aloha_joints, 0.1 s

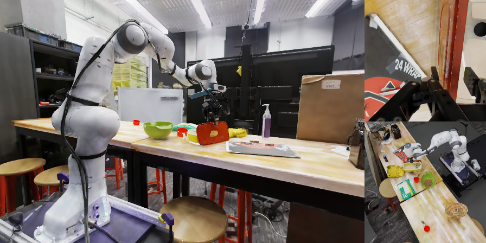R joints 2 15 -27 -98 -4 111 4, 559 -277 102, -11 -16 -98, 45 87 -19, 40. Camera -387 -553 239, 89 44 -13, 44 -90 1
[0.030, 0.265, -0.469, -1.719, -0.066, 1.938, 0.069, 0.45]

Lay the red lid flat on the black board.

[0.042, 0.237, -0.469, -1.768, -0.097, 1.983, 0.097, 0.45]
